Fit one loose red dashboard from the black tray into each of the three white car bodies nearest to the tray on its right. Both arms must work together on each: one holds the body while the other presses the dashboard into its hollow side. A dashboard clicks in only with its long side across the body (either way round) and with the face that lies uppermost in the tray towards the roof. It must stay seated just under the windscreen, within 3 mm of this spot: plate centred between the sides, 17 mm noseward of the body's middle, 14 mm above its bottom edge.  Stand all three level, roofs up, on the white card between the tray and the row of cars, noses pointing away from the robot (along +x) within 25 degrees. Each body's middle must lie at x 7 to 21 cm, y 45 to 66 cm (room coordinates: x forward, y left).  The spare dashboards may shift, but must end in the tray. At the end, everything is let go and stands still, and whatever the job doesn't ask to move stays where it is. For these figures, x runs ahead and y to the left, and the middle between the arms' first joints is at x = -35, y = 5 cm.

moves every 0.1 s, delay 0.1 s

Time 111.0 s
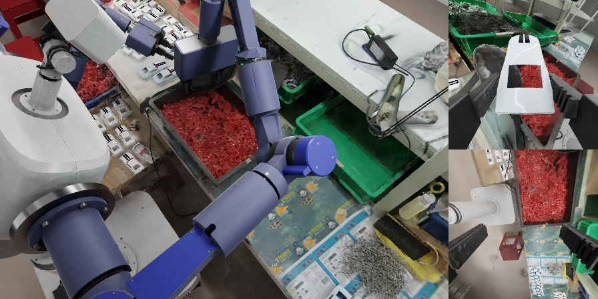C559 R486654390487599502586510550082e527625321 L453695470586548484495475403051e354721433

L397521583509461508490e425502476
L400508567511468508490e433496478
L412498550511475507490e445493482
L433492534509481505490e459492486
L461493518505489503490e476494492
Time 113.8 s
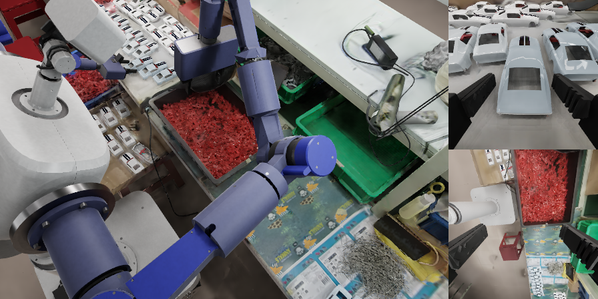C559 R486654390487599502586510550082e527625321 L398752510568554549559500419064e323721391

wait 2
L498487499e497499500
L492459496e489498503
L488441492e483497505
L489452491e486497504
L495479495e493498501
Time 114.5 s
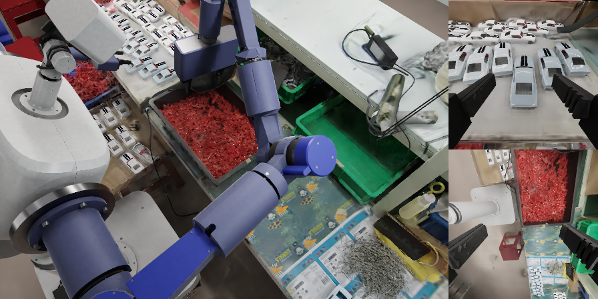C559 R486654390487599502586510550082e527625321 L395735508568554549559500419064e319721392

L499496499
hold
hold
hold
hold
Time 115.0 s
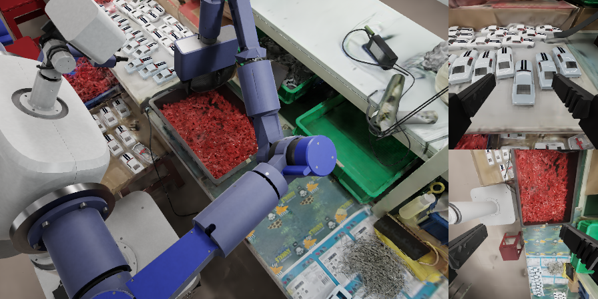C559 R486654390487599502586510550082e527625321 L394732507568554549559500419064e318720392

hold
hold
hold
hold
hold
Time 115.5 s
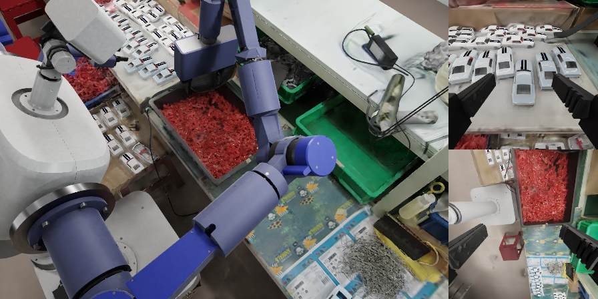C559 R486654390487599502586510550082e527625321 L394732507568554549559500419064e318720392

hold
hold
hold
hold
hold
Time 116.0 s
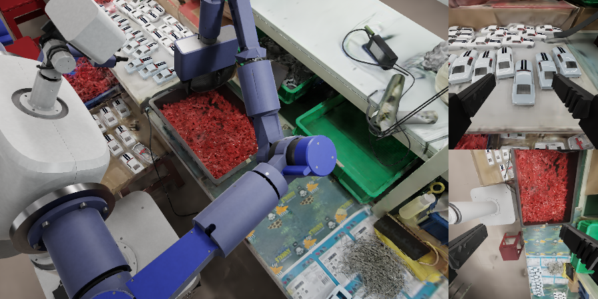C559 R486654390487599502586510550082e527625321 L394732507568554549559500419064e318720392

done
